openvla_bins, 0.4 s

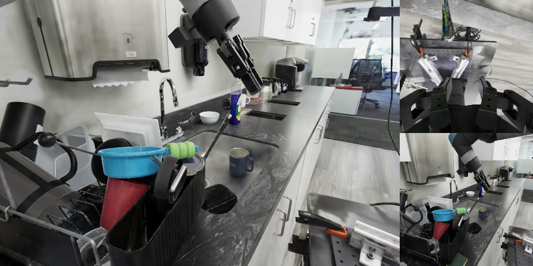R 103 -99 399, 56 80 21, 31 -43 85, 42. Camera 529, -1 -93 -36

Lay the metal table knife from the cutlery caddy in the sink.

120 135 128 122 116 115 126
